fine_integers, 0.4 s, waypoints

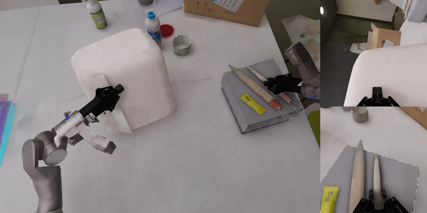R 567 -374 130, 60 42 -68, 57 -82 -1, 14. L 522 124 263, 63 -77 -1, -14 -10 -98, 0. Camera 149 -24 854, 45 5 -89, -7 -99 -9
56741,-37431,12998,-25546,-7909,-11117,1376,52190,12378,26284,-8374,18284,-19239,0

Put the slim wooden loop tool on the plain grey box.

57435,-37888,12545,-25477,-7935,-11251,724,52892,13224,26599,-8594,18050,-19127,0
